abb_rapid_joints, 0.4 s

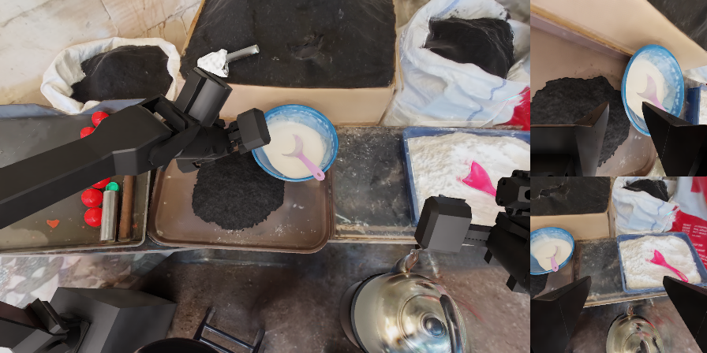R joints 7 75 75 -45 3 -2, 363 -269 252, 70 5 -71, 13 -99 6, 83. L joints -25 106 80 -30 2 -54, 427 102 115, 50 -28 -82, 34 -81 48, 40. Camera 176 -31 628, 36 11 -92, 29 -96 0
T_ROB_R: MoveAbsJ [7.5,74.9,74.8,-45.2,2.5,-2.4], vmax, fine, tool0;
T_ROB_R: g_MoveTo 83.1;
T_ROB_L: MoveAbsJ [-25.1,105.9,80.4,-29.8,2.2,-54.0], vmax, fine, tool0;
T_ROB_L: g_MoveTo 39.8;

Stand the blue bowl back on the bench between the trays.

T_ROB_R: MoveAbsJ [0.6,70.2,73.2,-44.1,-1.0,-0.4], vmax, fine, tool0;
T_ROB_R: g_MoveTo 86.0;
T_ROB_L: MoveAbsJ [-25.7,106.6,80.9,-29.5,1.8,-54.4], vmax, fine, tool0;
T_ROB_L: g_MoveTo 40.7;
